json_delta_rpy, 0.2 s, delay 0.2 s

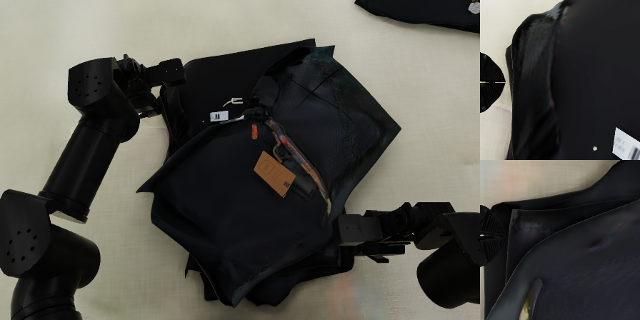R 282 -202 54, -4 24 -97, 100 -4 -5, 0. L 672 220 53, 20 -12 -97, -97 -13 -19, 0. Camera 207 50 836, 36 -4 -93, -11 -99 0

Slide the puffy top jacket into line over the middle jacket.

{"right": {"position": {"x": 5.0, "y": -9.9, "z": 2.5}, "rotation": {"roll": 0.2, "pitch": 0.1, "yaw": -1.1}}, "left": {"position": {"x": -7.1, "y": 6.8, "z": 5.8}, "rotation": {"roll": 0.4, "pitch": 0.4, "yaw": -2.3}}}
